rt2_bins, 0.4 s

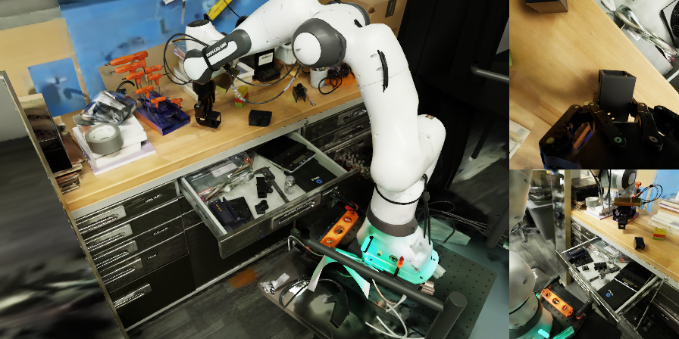R 697 43 402, 2 -1 -100, -47 88 -2, 45. Camera -219 756 1162, 52 -54 -66, -73 -69 0

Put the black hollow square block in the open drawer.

0 128 127 128 128 128 128 241
